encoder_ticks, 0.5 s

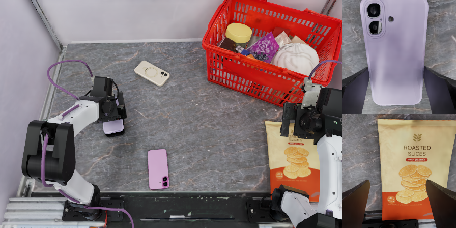R joints -17 56 52 -52 -7 -10, 223 -356 165, 57 -5 -82, -9 -100 0, 82. L joints -8 92 51 -20 -9 -16, 341 278 41, 49 9 -87, 20 -98 1, 75. Camera -163 13 957, 49 3 -87, 1 -100 -3
1854,2685,2641,1452,1974,1940,82,1961,3097,2630,1817,1944,1861,75

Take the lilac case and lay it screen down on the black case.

1854,2685,2641,1452,1974,1940,83,1961,3102,2613,1834,1959,1877,58
